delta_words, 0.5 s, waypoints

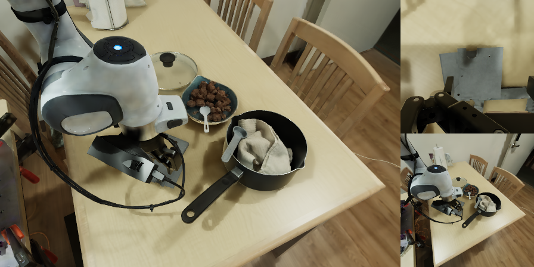R -92 550 327, 4 100 4, -89 2 45, 87. Camera 586, 3 79 61, 100 -4 0

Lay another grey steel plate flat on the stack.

R right 10 down 22 away 1 ccw 2 open 1
